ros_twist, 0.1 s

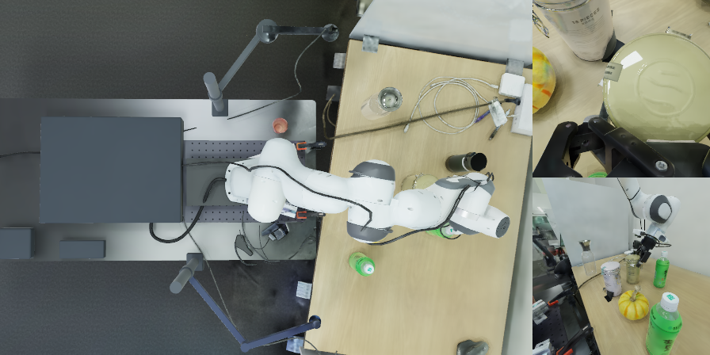R 560 -35 123, -39 32 -86, 65 76 -1, 88. Camera -67 -12 2013, 3 1 -100, 100 0 3

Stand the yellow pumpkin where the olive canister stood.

twist: {linear: {x: 0.016, y: -0.015, z: 0.005}, angular: {x: 0.00, y: 0.00, z: 0.00}}
gripper: {position: 0.088}
